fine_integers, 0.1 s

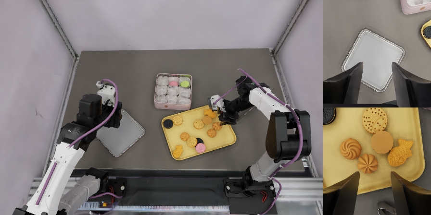R 293 -212 64, 0 61 -79, 100 8 6, 52. L 244 236 207, 75 -21 -63, -28 -96 -1, 50. Camera -159 13 965, 49 4 -87, 1 -100 -4
29252,-21240,6431,-17655,-19419,-6551,5245,24386,23600,20723,27070,-3944,13002,5007

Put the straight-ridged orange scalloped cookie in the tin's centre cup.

28031,-20595,6209,-17460,-18796,-6250,5178,23785,23968,19632,27490,-3688,12393,5024
